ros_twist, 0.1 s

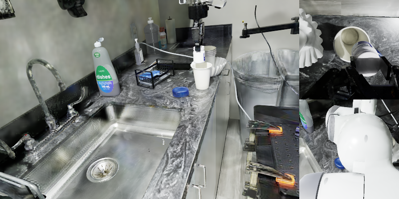R 420 -316 194, -1 3 -100, 0 100 3, 44. Camera 265 538 428, 39 -79 -47, -92 -37 -15

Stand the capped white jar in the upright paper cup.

twist: {linear: {x: -0.018, y: -0.019, z: -0.004}, angular: {x: 0.00, y: 0.00, z: 0.00}}
gripper: {position: 0.004}
